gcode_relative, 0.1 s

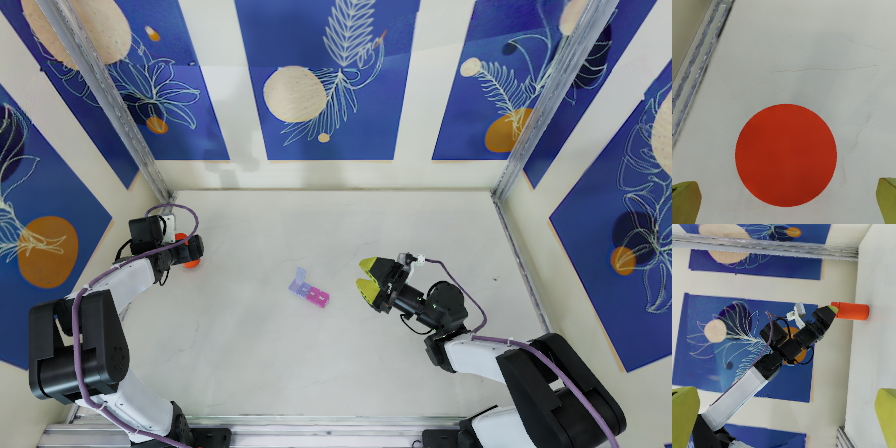R 302 -78 219, 51 85 9, 10 4 -99, 89. L 451 415 112, 70 17 -69, 23 -97 -1, 86. Camera -73 -30 860, 63 1 -78, 0 -100 -1

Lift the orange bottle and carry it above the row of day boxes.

T1 G91 G1 X0.3 Y-0.3 Z-0.1 A0.0 B0.0 C0.0 S90.5
T2 G91 G1 X2.4 Y0.6 Z-2.2 A0.0 B0.0 C0.0 S81.2
